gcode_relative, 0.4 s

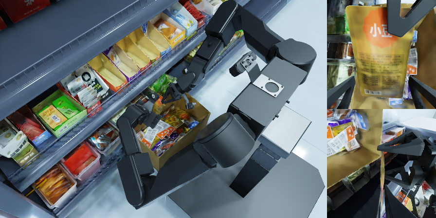R 359 63 531, 35 71 -61, -2 66 75, 5. L 378 126 482, 10 -63 -77, -99 -3 -10, 83. Camera -86 559 1455, 38 -42 -83, -74 -67 0

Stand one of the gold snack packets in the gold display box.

T1 G91 G1 X0.0 Y0.0 Z0.0 A0.0 B0.0 C0.0 S2.5
T2 G91 G1 X0.6 Y-0.5 Z-2.1 A0.0 B0.0 C0.0 S84.3
